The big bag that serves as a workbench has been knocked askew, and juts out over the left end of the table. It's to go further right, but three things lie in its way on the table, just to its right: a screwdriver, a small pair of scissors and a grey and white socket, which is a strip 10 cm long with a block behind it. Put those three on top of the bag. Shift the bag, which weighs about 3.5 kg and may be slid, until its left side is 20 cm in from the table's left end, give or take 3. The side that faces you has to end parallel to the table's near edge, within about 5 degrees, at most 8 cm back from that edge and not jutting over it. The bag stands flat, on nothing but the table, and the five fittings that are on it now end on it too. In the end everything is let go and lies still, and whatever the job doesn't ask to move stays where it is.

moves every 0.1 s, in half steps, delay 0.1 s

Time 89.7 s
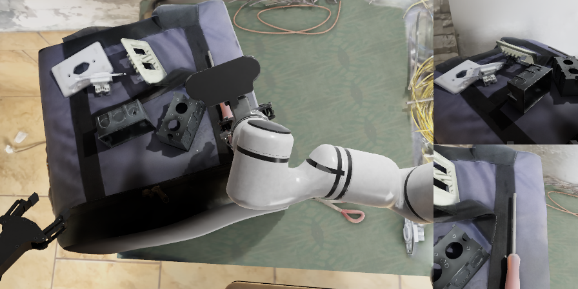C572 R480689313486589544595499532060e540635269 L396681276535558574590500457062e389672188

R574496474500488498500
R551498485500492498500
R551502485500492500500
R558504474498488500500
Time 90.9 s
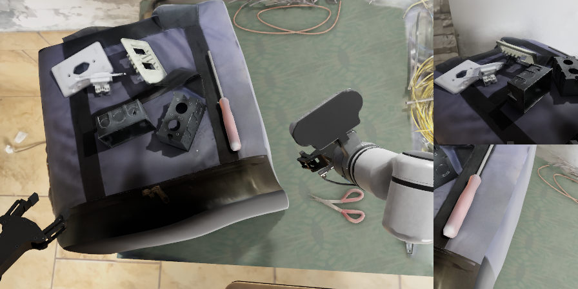C572 R514698299477590538582498556060e578649264 L396681276535558574590500457062e389672188

R535536484498494500500
R535536486498494500500
R539542484500488500500
R552554478498488500500
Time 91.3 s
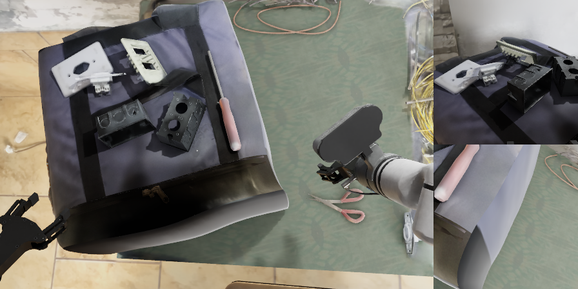C572 R521707295475590535577497563060e588655257 L396681276535558574590500457062e389672188

R535536486498494500500
R537536484498496500500
R540544482500488500500
R552556476498490500500
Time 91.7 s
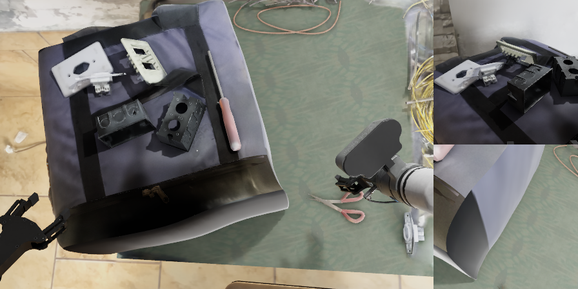C572 R529715292472591532572498570060e596662248 L396681276535558574590500457062e389672188

R535536484
R535536484498494500500
R541542484500488500500
R552554476498490498500
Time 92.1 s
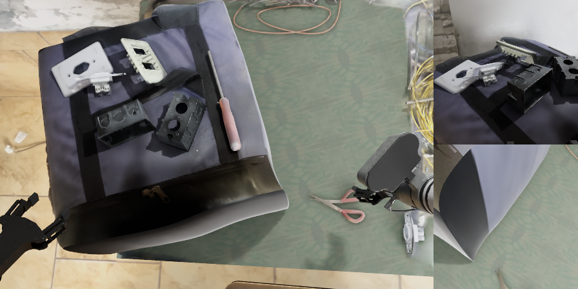C572 R537723288470591530566497575060e602667237 L396681276535558574590500457062e389672188

R535536484
R535538484498496500500
R542546481498488500500
R553556472496490498500
